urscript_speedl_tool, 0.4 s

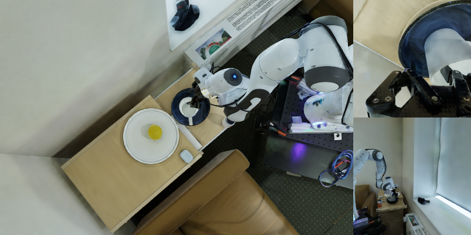R 62 1352 286, -43 90 -3, -9 -8 -99, 50. Camera 1442, 0 99 14, 100 0 0

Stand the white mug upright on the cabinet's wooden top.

speedl(in_tool([0.001, 0.000, 0.000, 0.00, 0.01, -0.01]), a=5)
rq_move(253)
